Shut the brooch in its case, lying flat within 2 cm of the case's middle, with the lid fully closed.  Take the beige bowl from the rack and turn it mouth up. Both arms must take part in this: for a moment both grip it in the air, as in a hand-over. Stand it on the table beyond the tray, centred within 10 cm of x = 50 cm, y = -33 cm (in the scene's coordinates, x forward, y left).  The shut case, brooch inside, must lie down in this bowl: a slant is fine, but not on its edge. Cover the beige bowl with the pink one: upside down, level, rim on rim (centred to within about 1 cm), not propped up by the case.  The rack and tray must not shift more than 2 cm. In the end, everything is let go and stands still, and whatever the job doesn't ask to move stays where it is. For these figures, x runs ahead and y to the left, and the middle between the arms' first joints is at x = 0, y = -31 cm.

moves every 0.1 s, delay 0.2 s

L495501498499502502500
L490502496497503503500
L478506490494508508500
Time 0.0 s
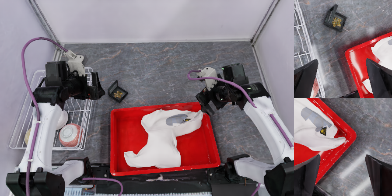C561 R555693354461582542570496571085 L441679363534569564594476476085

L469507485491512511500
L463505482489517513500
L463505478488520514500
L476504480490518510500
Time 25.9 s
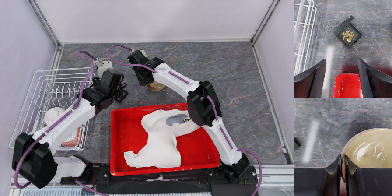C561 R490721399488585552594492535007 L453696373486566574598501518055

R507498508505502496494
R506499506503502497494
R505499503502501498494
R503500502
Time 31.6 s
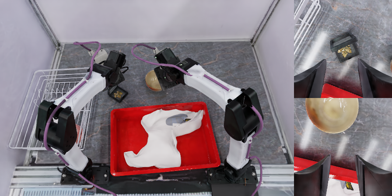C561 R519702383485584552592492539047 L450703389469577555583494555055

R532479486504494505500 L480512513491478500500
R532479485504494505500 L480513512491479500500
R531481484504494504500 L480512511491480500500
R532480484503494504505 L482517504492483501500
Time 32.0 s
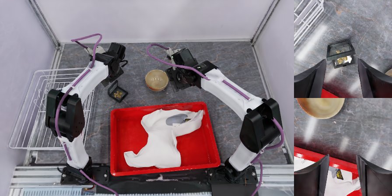C561 R531698377481584552591495541051 L448705396463581545572493570055

R533481482503493504505 L486520498492487501500
R533485481501493503500 L489522494493490502500
R535488478500493502500 L494523493494493502500
R534488476500492502500 L497525492496495502500
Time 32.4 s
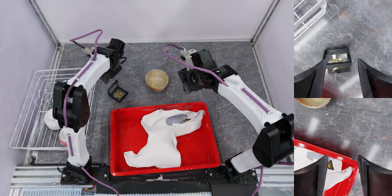C561 R542692373477581554590497543056 L446710399460584537562495578055

R528491478499493502500 L497523491496496502500
R522493480499493501500 L502524485495497503500
R515494483499493501500 L510519483497498503500
R508499487498494501500 L516521481497498503500
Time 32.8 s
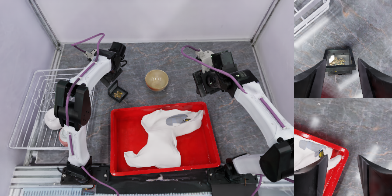C561 R553688368474580555590499545056 L445715397459584534559496580055

R504500491498495501500 L517522479497498504500
R500500494499496501500 L512522483499497504500
R499500495499497500500 L507525485499497505500
R500500496 L501528488499497505500
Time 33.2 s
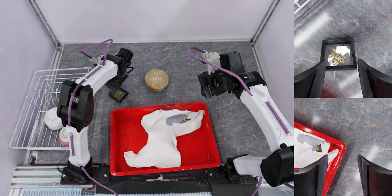C561 R555688366472580553588500547056 L453719393460585534560497580055

R500500496 L499528491499497505500
R500499497 L496527494499497506500
R500499498 L494525495499497506500
L493519495498498506500
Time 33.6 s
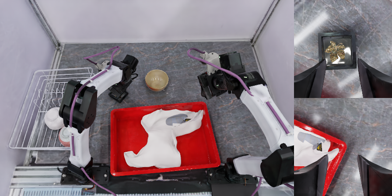C561 R555688366471581552587500549056 L456725390460585534560495580055

L491513495498498506500
L491509496498498506500
L490508495497498506500
L490503494497498506500
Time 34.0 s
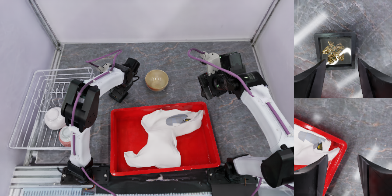C561 R555688365471581552587500549056 L457728390460585535559494580055

L489498494497499506500
L490490496497499505500
L490484496497499505500
L490480497497499505500
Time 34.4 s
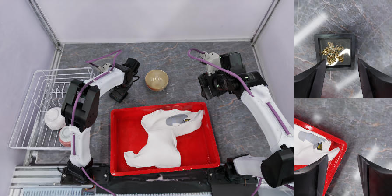C561 R555688365471581552587500549056 L457728390459584535559495581055

L491479499498499504500
L490480500499499504500
L489481500499499504500
L488481501499499503500
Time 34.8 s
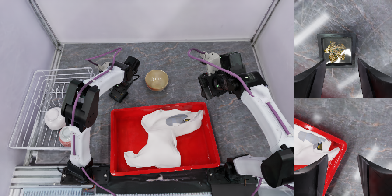C561 R555688365471581552587500549056 L456726390458584534559497581055

L488480502500499503500
L488480502500499503500
L488479502500500503500
L488480502500500503530
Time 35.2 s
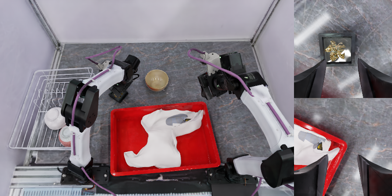C561 R555688365471581552587500549056 L456724390458584533559498581055

L488482502500500503530
L489483501500500503522
L489483501
L490483501
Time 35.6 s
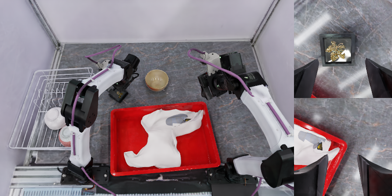C561 R555688365471581551587500549056 L456723390458585533559498581084

L490483502
L491485502
L493489501
L496496499
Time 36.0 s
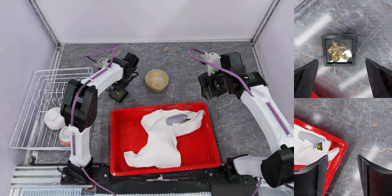C561 R555688365471581551587500549056 L455721390457584533559499581084

L499501498
L500503499
L501503500
L501503500
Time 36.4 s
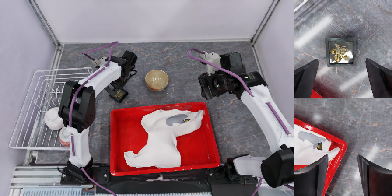C561 R555688365471581551587500549056 L453719390456583533559499581084

L501503500
L501502500
L501503500
L501502500
L501502500
L501502500
L501502500
L500507500
L499511500
L498520500
L497527498
L497527498
L497526499
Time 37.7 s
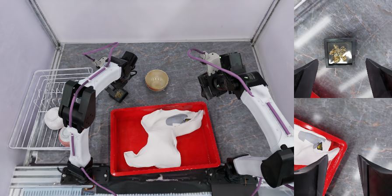C561 R555688365471581551587500549056 L453721390456583534559498581084

L498525500
L497525499498499500500
L497524498
L497522498
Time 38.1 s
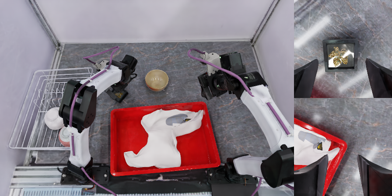C561 R555688365471581551587500549056 L453725390456583535559498581084

L497522497
L498522497
L497521496
L497518496
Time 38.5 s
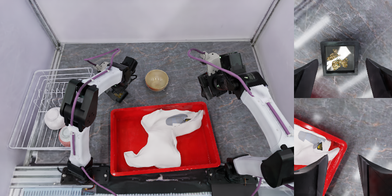C561 R555688365471581551587500549056 L453728391456583534559497581084

L497515496
L497513496
L497513496
L497513495497499501500
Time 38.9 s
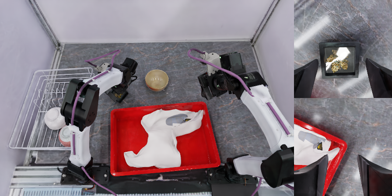C561 R555688365471581551587500549056 L453729391456583535559497581084

L497512495
L498508496
L500503499
hold
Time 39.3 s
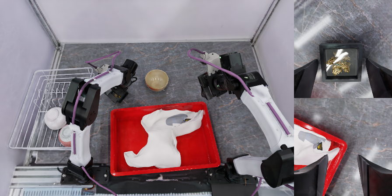C561 R555688365471581551587500549056 L452733390455583532558500581084

hold
hold
L501499501501500499460
L501499501501500500460
L501499500500500500460
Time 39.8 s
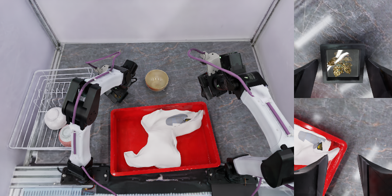C561 R555688365471581551587500549056 L452733390455583532558500581079

L500499500500500500460
L500499500500500500460
L500499500500500500460
hold
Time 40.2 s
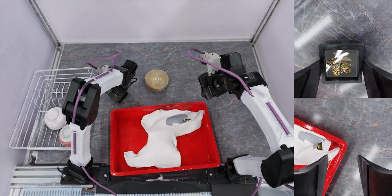C561 R555688365471581551587500549056 L452733390455583533558499581069

hold
L501494500500503500490
L501489500500505500490
L503476501500512500490
L504463501500518500490
L506449502501524499490
L507440503502527498490
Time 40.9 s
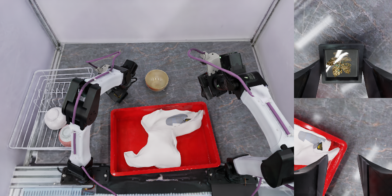C561 R555688365471581551587500549056 L452732390456583533561501579069

L510441503501529499490
L513446503500530499490
L523456506499531500490
L532461510500531500490
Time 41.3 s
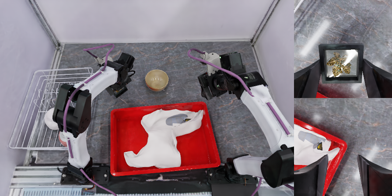C561 R555688365471581551587500549056 L454716391466583544579500561069

L543468513501531499490
L550475513501531499490
L545483509501525499490
L545492509500524500490
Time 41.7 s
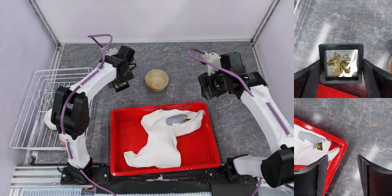C561 R555688365471581551587500549056 L462708394478583551592500540069

L546496511499524500490
L542493512501521499490
L547491513501523499490
L549490512502524499490
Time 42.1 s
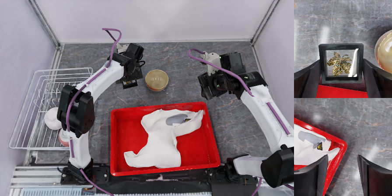C561 R555688365471581551587500549056 L471708396486584552597501524069

L545489513502521498490
L547492512502522498490
L547494510501522498490
L543494510501520498490
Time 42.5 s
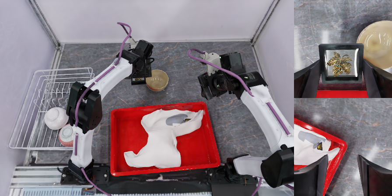C561 R555688365471581551587500549056 L484708400496584554600501505069

L541498508501517498490
L535500505501513499490
L531500504501511499490
L529499504502509498490
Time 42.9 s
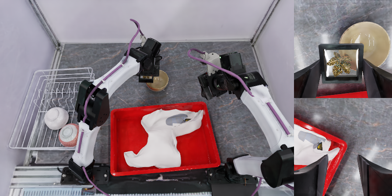C561 R555688365471581551587500549056 L493709403503584554600501492069

L525497503502508498490
L522495503502507497490
L521494504502507497490
L520495503502506497490
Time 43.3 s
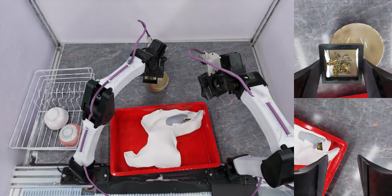C561 R555688365471581551587500549056 L498712404505585553599502488069

L521496503502506497490
L521497502502506498490
L520496502502505497490
L518493502502505497490
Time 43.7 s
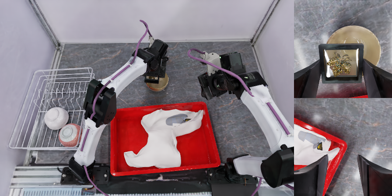C561 R555688365471581551587500549056 L500713405505585553599502487069

L515491501502504497490
L514490502503504497490
L513490501502504497490
L513491501502504497490
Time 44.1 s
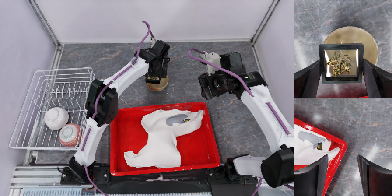C561 R555688365471581551587500549056 L501714405506585553599502486069

L512491501502504497490
L509495501502503498490
L505498501
L502499502
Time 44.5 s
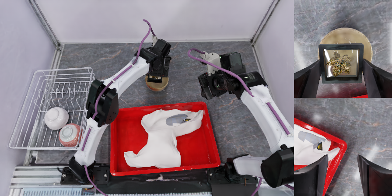C561 R555688365471581551587500549056 L503712405508584554599501484069

L501499503
L500499503
hold
hold
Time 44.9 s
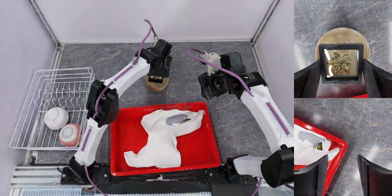C561 R555688365471581551587500549056 L504712405510583554598500482069

hold
hold
L498501499
L498501499
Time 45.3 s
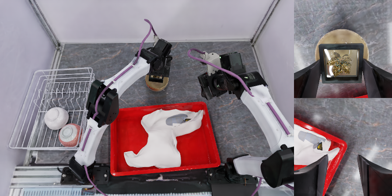C561 R555688365471581551587500549056 L505712405510583555598500482069

L498501499
L498504500
L498507500
L499515500
L499521500
L499518501
L500516502
L500514503
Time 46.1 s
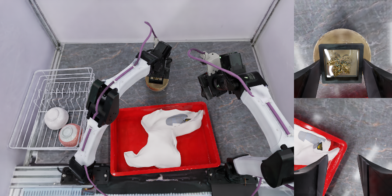C561 R555688365471581551587500549056 L504716405510584554598500482069

L500515502
L499516501
L499514501
L499514501
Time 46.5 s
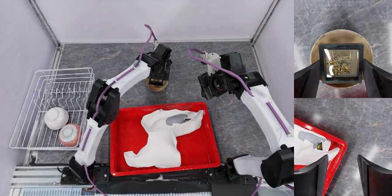C561 R555688365471581551587500549056 L505719405510583555598500482069

L499515500
L498515500
L498513500
L498511500
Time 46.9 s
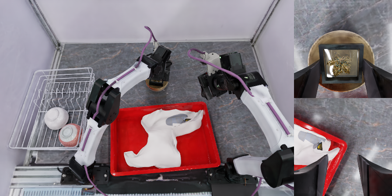C561 R555688365471581551587500549056 L505721405511583555598499482069

L498509500
L498510499
L497510499
L497510499498500502490
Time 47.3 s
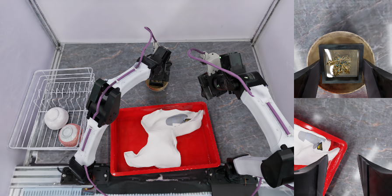C561 R555688365471581551587500549056 L505721406511582556598499482069

L497509499
L498506499
L499502499
L499498499
